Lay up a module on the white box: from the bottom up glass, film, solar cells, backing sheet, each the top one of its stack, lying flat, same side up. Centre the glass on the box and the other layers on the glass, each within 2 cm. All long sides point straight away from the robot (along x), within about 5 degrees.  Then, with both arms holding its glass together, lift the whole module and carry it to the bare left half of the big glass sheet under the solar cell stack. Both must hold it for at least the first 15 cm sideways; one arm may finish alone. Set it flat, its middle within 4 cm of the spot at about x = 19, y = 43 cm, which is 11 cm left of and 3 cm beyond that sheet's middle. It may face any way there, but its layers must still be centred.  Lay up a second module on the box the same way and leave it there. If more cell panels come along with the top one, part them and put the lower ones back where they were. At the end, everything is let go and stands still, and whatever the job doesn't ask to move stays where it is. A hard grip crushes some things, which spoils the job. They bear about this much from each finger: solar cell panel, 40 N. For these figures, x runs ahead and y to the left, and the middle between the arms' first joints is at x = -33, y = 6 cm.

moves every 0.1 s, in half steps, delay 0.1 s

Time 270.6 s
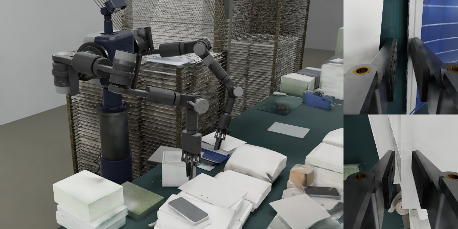C521 R520706605500600499575500434018e454593567 L565738737472589463447454429015e541598774

L498502501500500500495
L500500500500500500493
L500500500500500500495
L500500500500500500495
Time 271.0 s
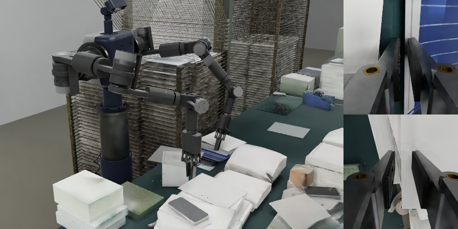C521 R520706605500600499575500434018e454593567 L564739737472589463447454429005e541598774

hold
hold
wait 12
L500500500500500500515
L500500500500500500515
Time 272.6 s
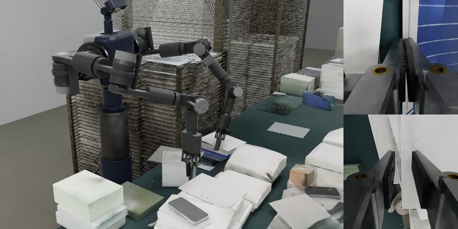C521 R520706605500600499575500434018e454593567 L564739737472589463447454429002e541598774

L500500500500500500512
hold
hold
hold
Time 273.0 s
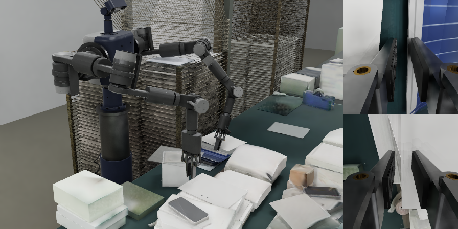C521 R520706605500600499575500434018e454593567 L564739737472589463447454429014e541599774

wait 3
L500502500
L499504498
L499504498
L499502498500500500495
L500500500500500500495
L500500500500500500493
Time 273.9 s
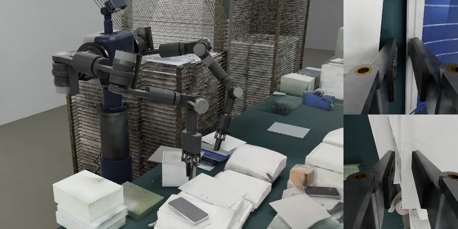C521 R520706605500600499575500434018e454593567 L564739737472589463447454429014e541599774

L500500500500500500495
L500500500500500500495
hold
hold
